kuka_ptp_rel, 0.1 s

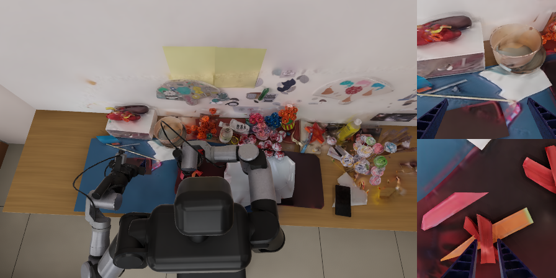R joints -85 -19 82 -85 -73 76 -48, 321 43 31, 7 6 -100, 71 -70 1, 27. L joints 24 35 27 -142 55 58 97, 349 325 180, 80 -20 -56, -25 -97 -1, 103. Camera 7 -46 1308, 35 1 -94, -3 -100 -2

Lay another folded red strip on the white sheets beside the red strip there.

R: PTP_REL {A1 0.06, A2 -0.01, A3 0.09, A4 -0.07, A5 0.08, A6 -0.06, A7 -0.02}
R: GRIP(26.6)
